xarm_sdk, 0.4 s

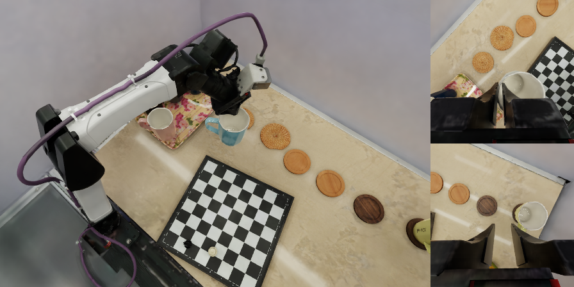R 514 -387 191, 65 30 -70, 42 -91 0, 34. L 453 180 215, 49 -45 -74, -68 -73 -1, 8. Camera 142 -1 762, 32 27 -91, 62 -78 -1
right.set_servo_cartesian([514.0, -386.6, 191.3, 179.9, -45.7, 24.8])
right.set_gripper_position(323)
left.set_servo_cartesian([453.2, 180.1, 214.7, -179.5, -41.9, -43.6])
left.set_gripper_position(75)

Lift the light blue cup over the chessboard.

right.set_servo_cartesian([515.2, -386.9, 190.1, 179.9, -45.7, 24.8])
right.set_gripper_position(330)
left.set_servo_cartesian([471.1, 124.3, 225.0, -177.7, -47.0, -33.4])
left.set_gripper_position(0)
